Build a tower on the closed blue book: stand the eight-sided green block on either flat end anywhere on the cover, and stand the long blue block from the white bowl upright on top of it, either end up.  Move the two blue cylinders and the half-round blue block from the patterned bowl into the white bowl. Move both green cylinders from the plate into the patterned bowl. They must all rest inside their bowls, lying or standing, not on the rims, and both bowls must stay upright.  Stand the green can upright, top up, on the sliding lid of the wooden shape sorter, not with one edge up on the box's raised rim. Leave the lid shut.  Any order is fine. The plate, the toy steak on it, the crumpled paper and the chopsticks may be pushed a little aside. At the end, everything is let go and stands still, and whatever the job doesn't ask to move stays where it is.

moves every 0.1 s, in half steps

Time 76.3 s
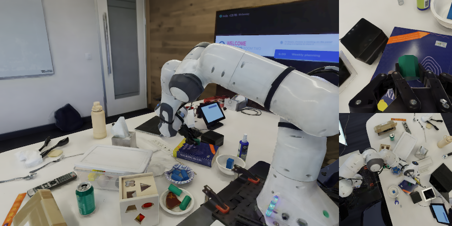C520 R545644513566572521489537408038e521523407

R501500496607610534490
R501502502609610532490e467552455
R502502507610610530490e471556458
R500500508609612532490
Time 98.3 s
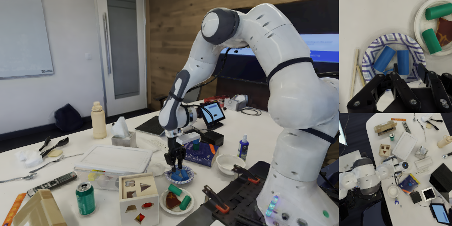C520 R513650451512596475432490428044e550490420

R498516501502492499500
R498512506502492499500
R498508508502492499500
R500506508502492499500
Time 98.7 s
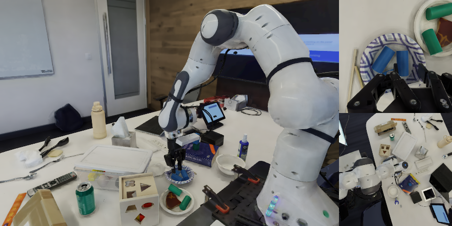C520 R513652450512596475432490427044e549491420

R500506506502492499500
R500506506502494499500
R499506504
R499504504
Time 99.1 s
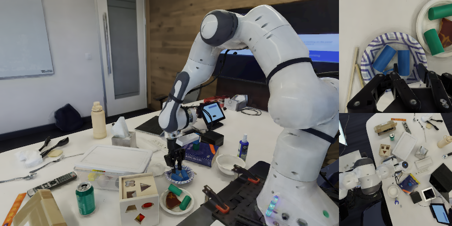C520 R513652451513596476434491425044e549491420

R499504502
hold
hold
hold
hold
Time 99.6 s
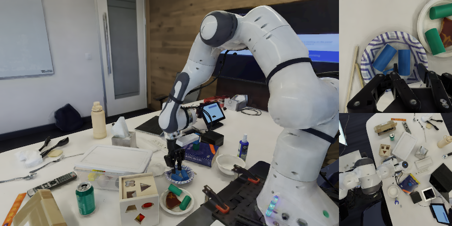C520 R513653451514596477435491425044e549492420

hold
R501514498500502500494
R501526496500500500494
R501536496500500500495
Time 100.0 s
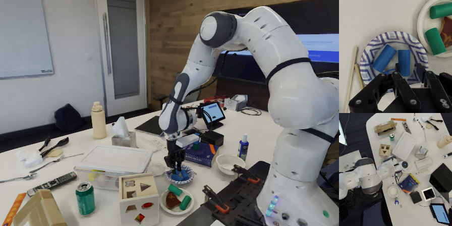C520 R513654451513596477434491425038e549493421

R501538496
R502534499
R502528501
R501524502502502499500
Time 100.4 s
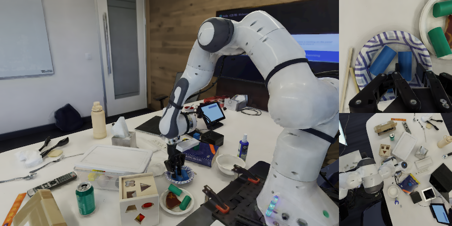C520 R513659450513596476434491425038e548496422

R501522504
R501522502
R501518502
R503512503
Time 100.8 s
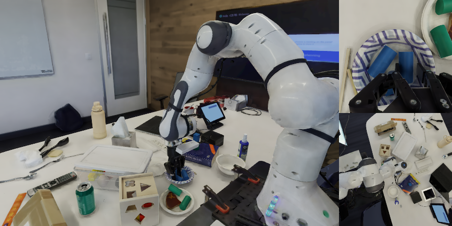C520 R513662450513596477434491426038e547498423

R503506503
R503502505
R503500503
R501500502
hold
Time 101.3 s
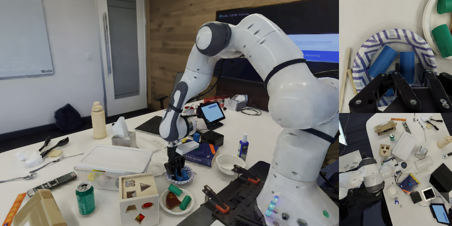C520 R513662450513596477434492426038e547499423

hold
hold
hold
hold
hold
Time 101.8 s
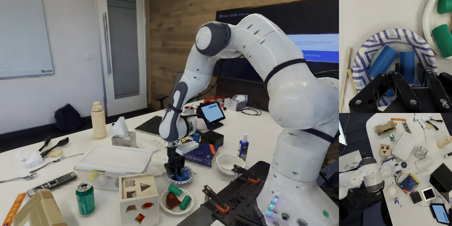C520 R513662450514596478434492426038e546499423

R500500500500500500462
R500500500500500500462
R500500500500500500465
R500500500500500500472
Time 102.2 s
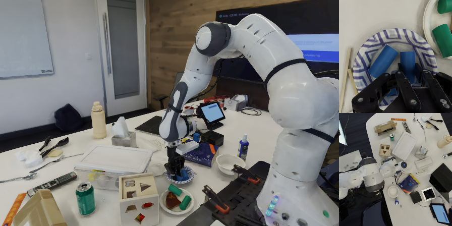C520 R513662450514597478434492426029e546498423

R500500500500500500472
R500500500500500500472
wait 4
R501472502
R504446507
R527416516500504500490
R552392522498506499490
R580400517497510497490
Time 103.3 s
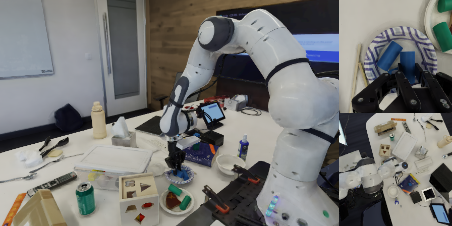C520 R515655455513597480432494427028e549494422

R599416512497514497490
R605436506496514499490
R604452500494514498490
R600458500494514500490
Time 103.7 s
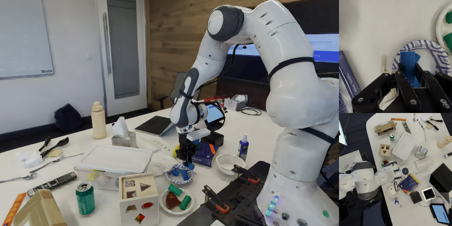C520 R529648460513597479426496433029e556486421

R595460503496516501490
R591460504496516501490
R589460503496518501490
R587460503497518503490
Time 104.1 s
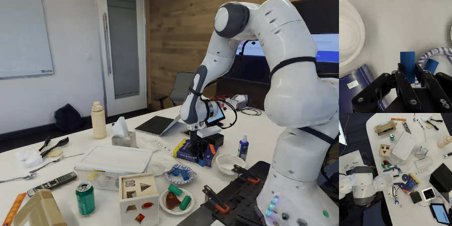C520 R543645464514597479419498441029e562483421

R587460503497518503490
R586460505497518503490
R584460504497520503490
R584460504495520503490
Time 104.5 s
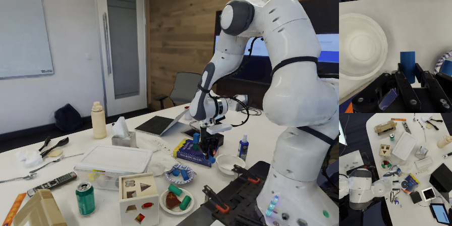C520 R557642468513597478413500450029e568481421

R582462503495518503490
R582466503495518503490
R580472503495516503490
R579488500494516505490
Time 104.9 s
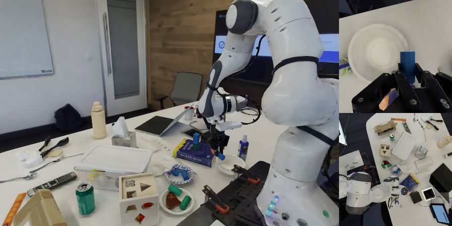C520 R570640472512597478409502459029e573480422

R575504501494516505490
R561528499494514505490
R550552500494514505490
R529572502494510505490
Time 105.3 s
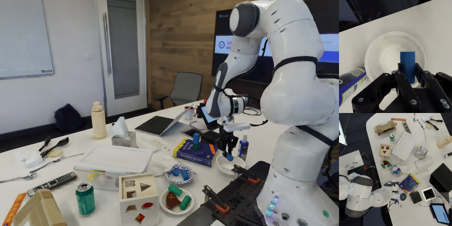C520 R581643472511596476406503467029e576482424

R513578504496506505490
R503574505498502506490
R498552506498502506490
R496540505498500508490
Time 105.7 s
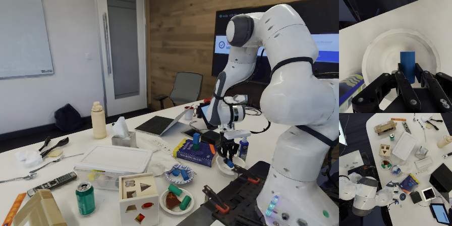C520 R583653472512596475405503468029e576489429

R494532505498500508490
R494528505500500508490
R493528502500500508490
R494526500500500508490
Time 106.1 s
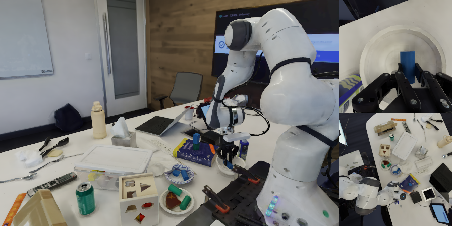C520 R583656473512596475405503468028e576492431

R492526500500500508490
R492526500500500508490
R492524500500500508490
R492518500498500508490
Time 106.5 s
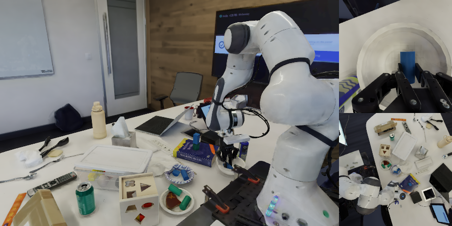C520 R583659473512596475405504468028e575495433

R490512499498500508490
R490506499498500508490
R490504499498500508490
R490502497498500508490
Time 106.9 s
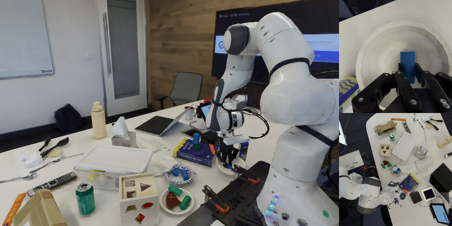C520 R583660473512596475405504468028e575496433

R490502497498500508490
R493502496498500508490
R497502497498500506490
hold
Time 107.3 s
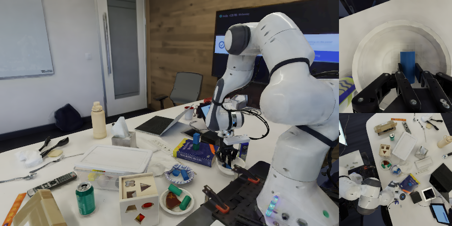C520 R582661473509596475405501468028e576496433

hold
hold
hold
hold
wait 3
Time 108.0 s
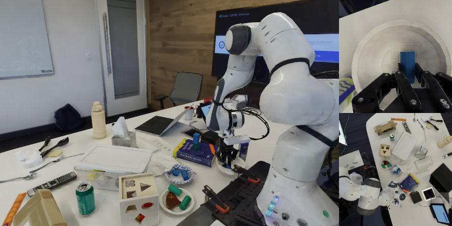C520 R582661473508596475405500468028e577496433

R500498500500500500514
R500498500500500500513
R500498500500500500512
R500498500500500500506
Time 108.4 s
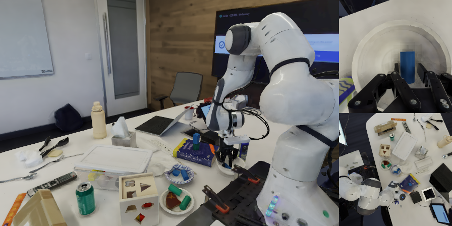C520 R582661473508596475405500468041e577496433

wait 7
R501470498
R501442498
R487400494501500498500
R475366486504502495500
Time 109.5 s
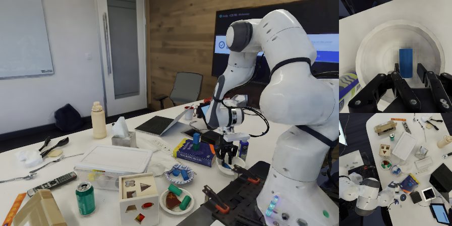C520 R581655475508596475405499468041e576492431

R454372474509502492500
R434392462511504491500
R445428459509504490500
R444458456510504488500
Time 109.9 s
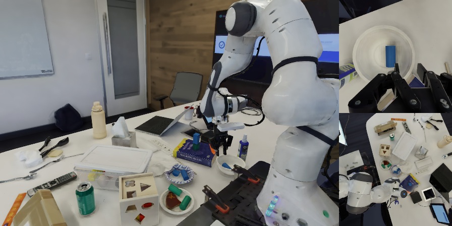C520 R571641473510597479405503468041e571480422

R445478461510504486500
R437492467515504486500
R429498471519504485500
R425500472522504483500
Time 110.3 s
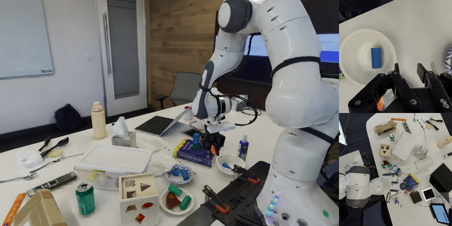C520 R559640468515597482405509470041e563478417

R426502474522504483500
R426502476522504483500
R427504478522504483500
R428508481522504483500
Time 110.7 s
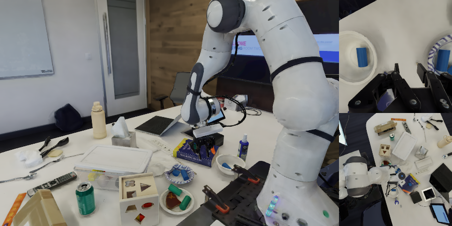C520 R546640463522597489406518473041e552478410

R428512483522502483500
R427516485523502484500
R426518491523502486500
R424518494521502485500
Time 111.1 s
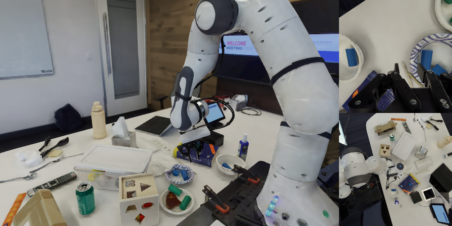C520 R533640458528596496407526475041e541480403

R424518496521502485500
R451514502516502488500
R461522505514502487500
R469528506512502489500
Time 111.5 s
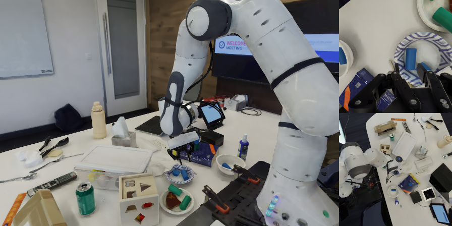C520 R522642455531595502407530477041e534483398

R471530508512502489500
R483524509509500490500
R495528511509500492500
R504530514507500492500
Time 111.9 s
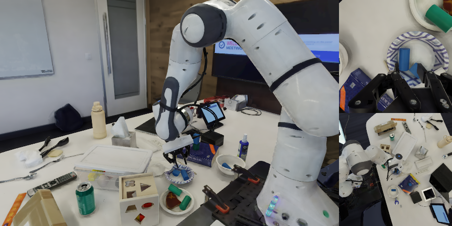C520 R519646454533594503408533478041e530487397

R508530515506500493500
R506530514506500493500
R504528514507500496500
R503526511507502498500
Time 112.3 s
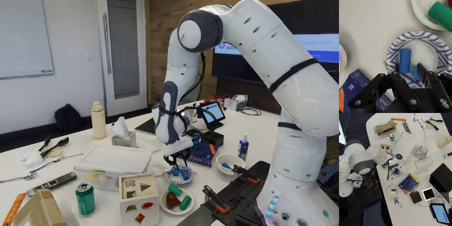C520 R520649455535594503409535478041e528490397

R503526511507500498500
R501526511507500498500
R499522510506500500500
R497518510506500500500
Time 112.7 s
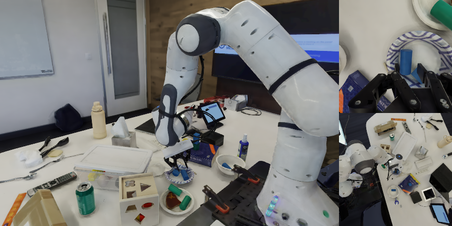C520 R520651455536593503409536478041e527492398

R495514509506500500500
R495510509506500502500
R496510507506500502500
R496508507506500502500
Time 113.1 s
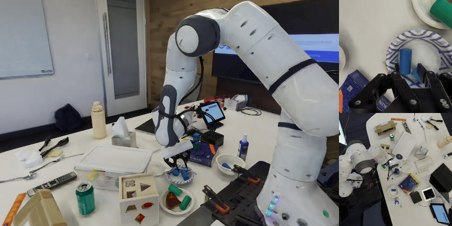C520 R520652455536593504409536479041e527493398

R498508506
R499506504
R499504502
hold
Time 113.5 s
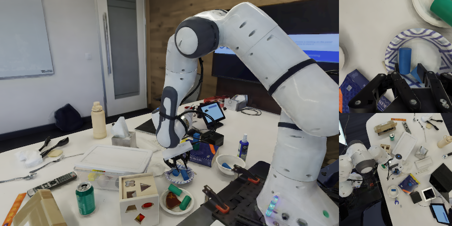C520 R520653456536593506409536479041e526493398

hold
hold
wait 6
R505514497
R509526497
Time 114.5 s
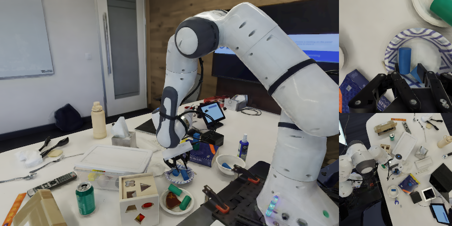C520 R520653456535593506409536479041e526494398

R512530495
R513534498
R513532500
R510530503
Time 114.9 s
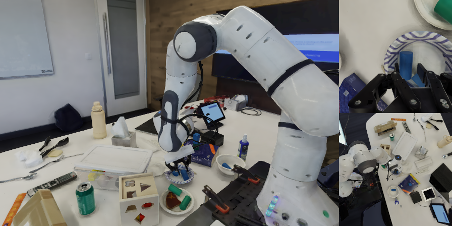C520 R522658455535593506409536479041e525496400

R507526504
R507524506
R507524506
R507524504
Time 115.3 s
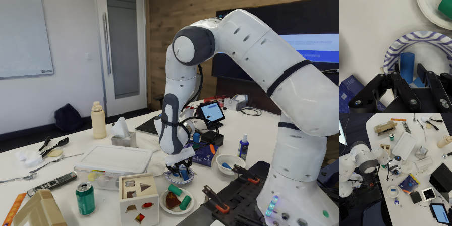C520 R523660455535593506409536479041e525499401

R505518504
R501514502
R499508502
R499506502
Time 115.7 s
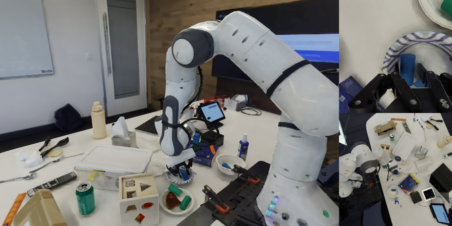C520 R523662456535593506409536479041e524500401

R499504502
R501504502
R501504502
hold
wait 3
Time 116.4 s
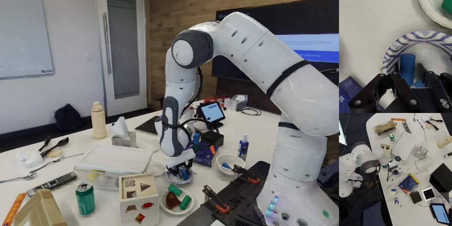C520 R523663456535593506409536479041e524501402

hold
hold
R500498500500502500460
R500498500500502500460
R500498500500502500462
